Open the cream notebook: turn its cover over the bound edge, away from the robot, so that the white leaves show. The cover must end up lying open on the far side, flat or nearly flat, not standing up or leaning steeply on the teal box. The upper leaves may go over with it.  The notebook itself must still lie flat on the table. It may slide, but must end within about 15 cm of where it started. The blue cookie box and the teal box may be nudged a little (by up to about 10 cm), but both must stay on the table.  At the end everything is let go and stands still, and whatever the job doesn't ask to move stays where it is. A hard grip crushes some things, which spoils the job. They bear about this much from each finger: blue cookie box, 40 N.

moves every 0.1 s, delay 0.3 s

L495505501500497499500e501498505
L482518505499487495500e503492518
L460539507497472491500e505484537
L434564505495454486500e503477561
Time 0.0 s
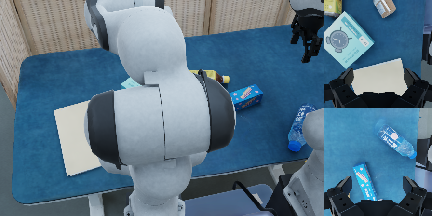C550 R608692466499600497515497401085e625605350 L488692449502600500511500401085e501606332

L409589494493439483500e494474583
L428574492494452486500e491479570
L419584475492444487500e478483577
L413592455491434488500e463489579
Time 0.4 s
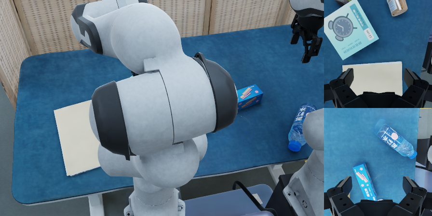C550 R608692466499600497515497401085e625605350 L477700450510599501538497408085e502603339

L433572461492448492500e468493561
L428582436490443492500e455499561
L434584418488438493500e446505556
L453564435490452495500e456506542
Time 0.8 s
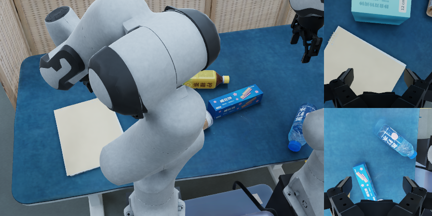C550 R608692466499600497515497401085e625605350 L451723442522597506582485444085e497598359

L460565421488453495500e452510537
L472556425488457496500e454511529
L480546437489465498500e461511523
L490532458492478498500e473508516
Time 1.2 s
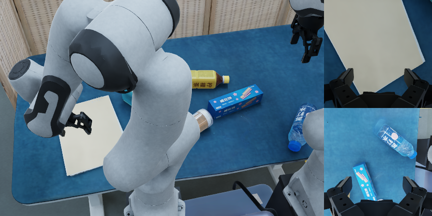C550 R608692466499600497515497401085e625605350 L432744421524596511597476496085e486598372

L497518480495488499500
L500509494497494500500
L501505500499496500500
L501504501
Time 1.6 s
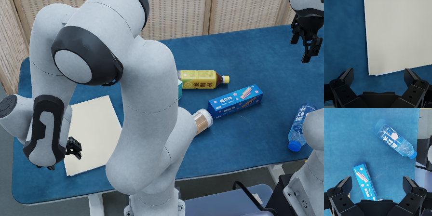C550 R608692466499600497515497401085e625605350 L426756403524597510592474529085e476600378

L501505500
L501505499
L501504498
L501503498
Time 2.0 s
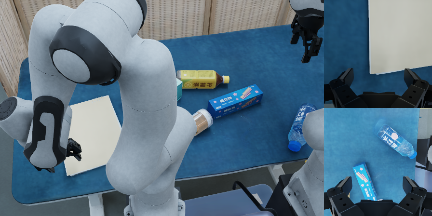C550 R608692466499600497515497401085e625605350 L425756403524597510591474532085e475601378

L500501498
hold
hold
hold
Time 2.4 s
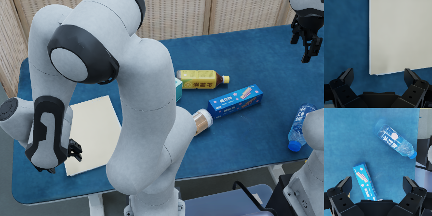C550 R608692466499600497515497401085e625605350 L426757403524597509591475533085e474601379

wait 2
L501504501500501500466
L503508502500501500466
L504511501500501500470
L504513500500501500479
